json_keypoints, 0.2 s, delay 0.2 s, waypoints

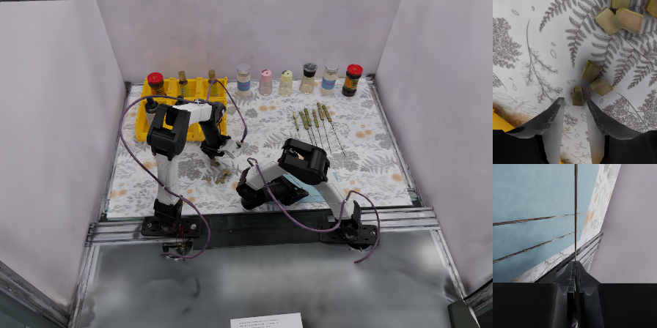R 135 -155 46, 54 -72 -43, 27 -34 90, 1. L 304 182 27, -10 -24 -97, -87 49 -3, 22. Camera -593 17 1155, 61 3 -79, 4 -100 0
{"right": {"points": [70.2, -68.9, 98.0, 132.3, -151.9, 36.6, 137.9, -159.0, 55.4]}, "left": {"points": [316.7, 210.5, 142.5, 285.8, 192.0, 26.1, 322.8, 171.5, 27.2]}}

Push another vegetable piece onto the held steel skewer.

{"right": {"points": [69.5, -68.9, 97.1, 132.4, -152.2, 36.9, 137.6, -158.9, 55.0]}, "left": {"points": [317.0, 210.3, 133.1, 283.1, 193.3, 17.2, 321.2, 172.4, 17.3]}}
